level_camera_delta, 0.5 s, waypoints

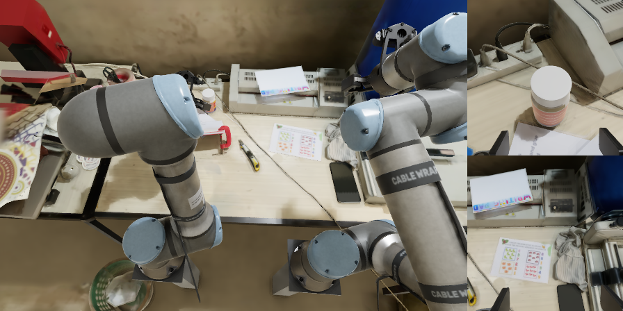R 346 528 508, 4 88 47, 100 0 -8, 88. L -139 834 751, 31 76 58, 88 0 -47, 88. Camera 948, 0 86 51, 100 0 0

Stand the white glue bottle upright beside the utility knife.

L530564556500500500500
